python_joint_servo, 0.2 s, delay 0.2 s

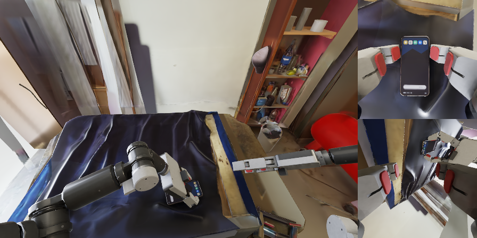R joints -68 77 -76 101 62 -108 2, 438 -278 380, 24 74 -62, -27 67 69, 106. L joints -118 -115 152 -66 -18 73 9, 402 -67 249, 12 -44 -89, -97 -22 -2, 67. Torso joints 412. Base. Camera 75 1 986, 75 -1 -66, -1 -100 1
right.servo_j([-1.186, 1.350, -1.323, 1.763, 1.087, -1.886, 0.033])
right.gripper.move(0.106)
left.servo_j([-2.056, -2.014, 2.661, -1.150, -0.310, 1.281, 0.152])
left.gripper.move(0.067)
torso.move(0.412)
base.move(0.000, 0.000, 0.000)

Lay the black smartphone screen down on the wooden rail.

left.servo_j([-2.068, -2.013, 2.661, -1.187, -0.312, 1.326, 0.142])
left.gripper.move(0.017)
